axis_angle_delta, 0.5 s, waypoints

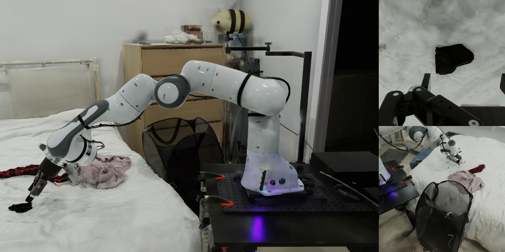R 872 -39 119, 60 21 -77, -31 95 2, 88. Camera 304 1091 712, -3 -96 -27, -100 4 0

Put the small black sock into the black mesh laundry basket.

position: 2.4 -0.2 -2.6; rotation: 0.13 -0.22 -0.97 18.6; gripper: 8.8
